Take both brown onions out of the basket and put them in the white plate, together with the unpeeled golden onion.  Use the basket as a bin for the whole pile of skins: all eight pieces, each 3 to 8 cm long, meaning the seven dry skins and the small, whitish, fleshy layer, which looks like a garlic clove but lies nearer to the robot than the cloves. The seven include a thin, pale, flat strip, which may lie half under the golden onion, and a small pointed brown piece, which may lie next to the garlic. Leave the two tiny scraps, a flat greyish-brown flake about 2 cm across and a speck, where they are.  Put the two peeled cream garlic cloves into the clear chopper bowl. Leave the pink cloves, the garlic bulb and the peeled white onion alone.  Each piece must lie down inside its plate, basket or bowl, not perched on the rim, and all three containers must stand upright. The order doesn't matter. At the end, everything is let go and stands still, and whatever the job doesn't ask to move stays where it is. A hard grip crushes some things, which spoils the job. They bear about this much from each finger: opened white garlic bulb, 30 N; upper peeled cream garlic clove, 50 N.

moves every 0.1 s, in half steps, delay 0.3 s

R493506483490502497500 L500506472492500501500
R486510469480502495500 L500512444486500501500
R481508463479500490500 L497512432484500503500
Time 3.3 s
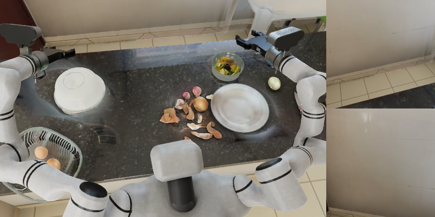C559 R575667429463529588592499539062e613686327 L416664408511557581599502486062e400659308

R483506461481502491500 L495514431482500505500
R483508461479502490500 L497512430482498505500
R483508463479500490500 L497510430484498503500
R483508463479500490500 L497512432484500505500
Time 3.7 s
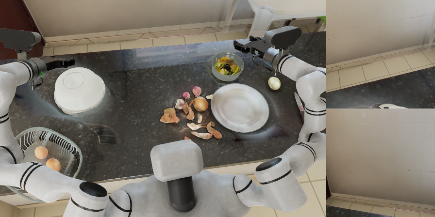C559 R572670422466543584593502537062e615679329 L416668395510567574599501485062e399656305

R485508461478502492500 L495514431482500505500
R483508461478502492500 L497512432482500503500
R483508463479502490500 L497512430484500503500e489468457
R483508463479502490500 L497512430484500503500e488466449
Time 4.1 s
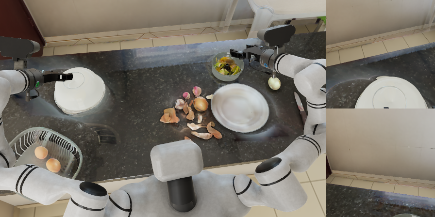C559 R568673413470559575594503535062e616668334 L416671380509577564599501485062e397651300

R483506463480502493500 L491514429482498505500
R483506461478500492500 L493514429482498505500
R483506461478500492500 L497512430482498505500e497468456
R483506463478502492500e492442505 L497514430482500505500e498464448
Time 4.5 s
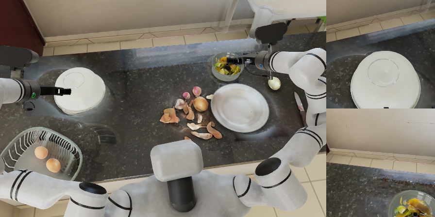C559 R564675405475572564594504533062e613658338 L416674366508584554599500485062e395645293

R483508461479502490500e494440500 L493514429482498505500
R487504463481502491500 L493514429484498505500
R485504463480500493500 L497514430482500503500
R481506461478500492500e482452503 L497516430482500503500e505470452
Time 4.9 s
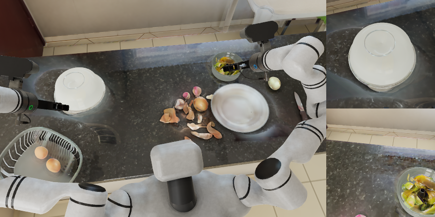C559 R561678397480582553595504531062e611649340 L416676354506590544599500485062e395641287

R481508461478502492500e482448499 L497514432482498503500e508466444
R483502463480502493500 L493514429482496505500
R483504463478500492500 L495514429482498505500
R479508460478500492500 L497514428482500505500
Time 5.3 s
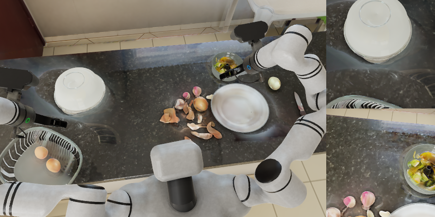C559 R558680389485591540596503529062e606641342 L416679340505594533599500485062e395638280

R479510460478500492500e474464502 L499514430482500503500e509482463
R479510460478500492500e474460498 L499516430482500503500e511478457
R480502465480502495500 L495516427480498505500
R480504465480500495500 L495516431482498505500
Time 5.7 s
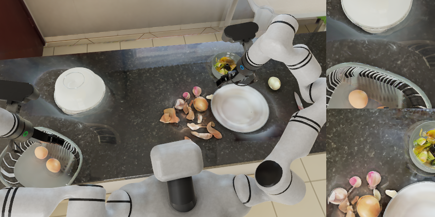C559 R555683381491597524596501528062e600635344 L416682326504598521599500485062e396636275

R484508469482500493500 L498512444486500503500
R486506475486500495500e480476497 L499510456488500501500e510488473
R491504485492500497500e495470488 L500506476492500499500e512480471
R493498489496500500500 L498506478492498501500
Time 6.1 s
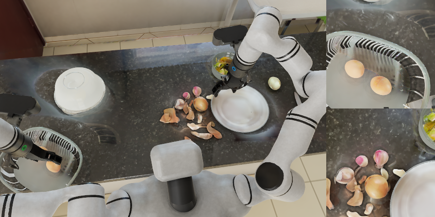C559 R552684374496599512596501527062e595630345 L416685313501600510599501486062e397633269

R495498490494500498500 L500504476494498502500
R495502488492500497500 L500504476494500502500
R493504489494500498500e493480491 L499504482e512486477
R495504490494500498500e495476488 L499504484496500500500e514480473
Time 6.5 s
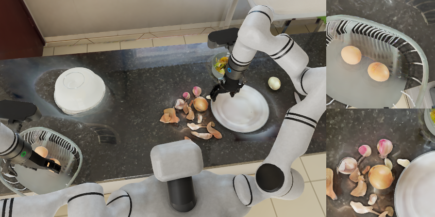C559 R551685371498600506596500527062e593627344 L416686308501600505599500486062e399632265

R492496493 L497504480494496502500
R494498494496500500500 L499504482494498502500
R497500492 L501502484
R498502494 L499502490e509488487
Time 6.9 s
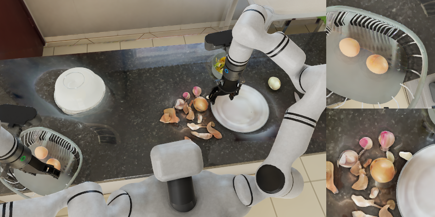C559 R550685369499600502596500527062e591625344 L416686305500600502599500486062e400630262

Re496488494 Le509488489
Re496488494
R498496502
hold
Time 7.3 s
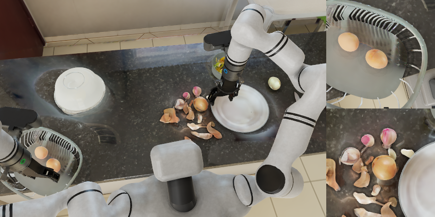C559 R550686368500600500596500527062e591624343 L416687303500600501599500486062e401630260

hold
hold
hold
R487512513498488500500
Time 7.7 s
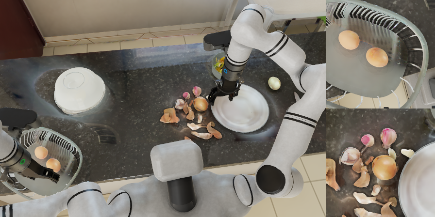C559 R549685368500600501596500527062e590624344 L416687303500600500599500486062e401629260

R476522526498476498500
R472526530500474498500
R474522524500476500500
R481518519500482500500
R489510511500492500500e490492499
R491508509500492500500e492490495
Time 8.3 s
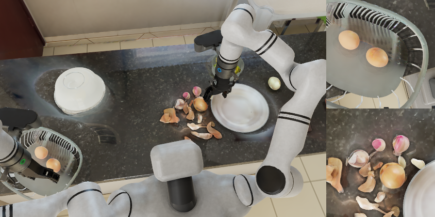C559 R545689373500600500590500544062e586625346 L416687303500600500599500486062e401629260

R489504511500490502500
R489506511500492500500
R491508509500492500500
R489508509500492500500
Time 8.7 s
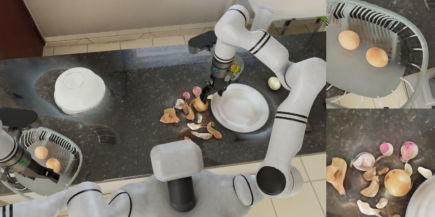C559 R543691376500600500586500551062e583625347 L416687303500600500599500486062e401629260

R491508509500492500500
R493506508500494500500
R498502504
R500502502
